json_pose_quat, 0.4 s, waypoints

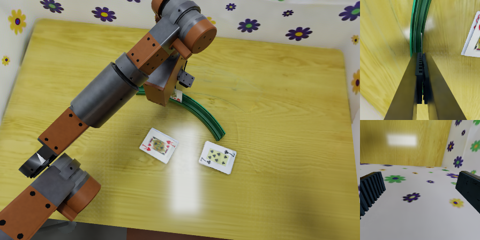R 381 -362 429, 29 1 -96, 96 1 29, 88. L 545 82 91, 0 1 -100, -92 39 0, 1. Camera 282 67 664, 29 -1 -96, -1 -100 1
{"right": {"position": [0.381, -0.362, 0.429], "rotation": [0.099, 0.695, 0.704, 0.108], "gripper": 0.088}, "left": {"position": [0.545, 0.082, 0.091], "rotation": [0.001, -0.552, 0.834, 0.003], "gripper": 0.001}}

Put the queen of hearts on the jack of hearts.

{"right": {"rotation": [0.100, 0.695, 0.704, 0.108]}, "left": {"position": [0.545, 0.085, 0.133], "rotation": [-0.001, -0.553, 0.833, 0.003], "gripper": 0.000}}
